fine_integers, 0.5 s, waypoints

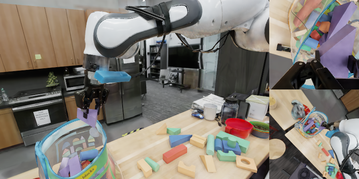R 519 518 372, 7 22 -97, -35 92 19, 48. Camera 59 635 585, 79 -55 -28, -59 -81 -7
51948,51779,37150,-5258,29664,3187,4823

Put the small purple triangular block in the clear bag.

53476,59050,30021,-4441,29861,2735,804
